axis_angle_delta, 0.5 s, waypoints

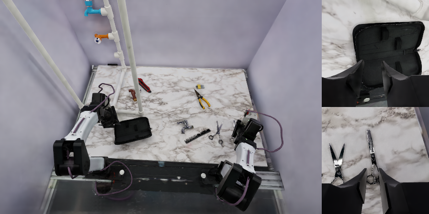R 241 -416 68, 72 -24 -65, -30 -95 2, 25. L 249 277 89, 36 -16 -92, 29 -92 27, 35. Camera -182 -9 999, 52 3 -85, 4 -100 -1

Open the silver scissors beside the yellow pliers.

right position: -1.8 0.3 -3.2; rotation: 0.36 0.79 -0.50 9.4; gripper: 2.6
left position: 0.7 2.0 -2.2; rotation: 0.13 0.93 -0.34 14.0; gripper: 3.2
